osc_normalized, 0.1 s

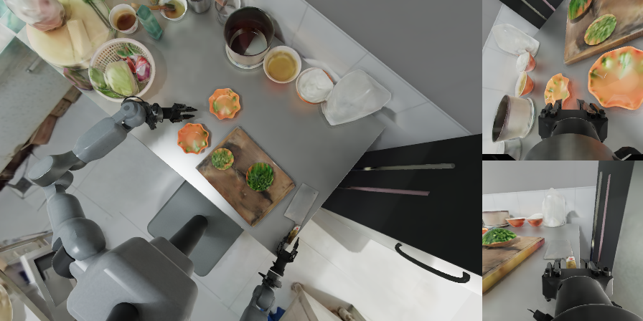R 397 -392 36, 95 15 -28, 15 -99 0, 50. L 547 361 102, 61 -45 -65, -73 0 -68, 39. Camera 472 6 1230, 4 3 -100, 64 -77 0

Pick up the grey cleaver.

[0.023, 0.002, -0.012, 0.000, 0.000, 0.000, -0.12, 0.022, 0.003, -0.007, 0.046, -0.010, -0.052, 0.15]
